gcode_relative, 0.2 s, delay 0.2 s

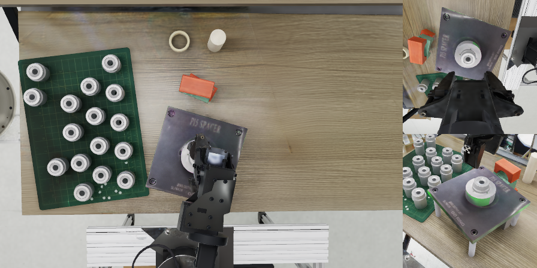R 231 -22 187, -2 11 -99, -100 0 2, 44. Camera 311 2 866, -5 -5 -100, -1 -100 5

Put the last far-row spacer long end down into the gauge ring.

G91 G1 X-0.3 Y0.1 Z0.2 A0.0 B0.0 C0.0 S44.1
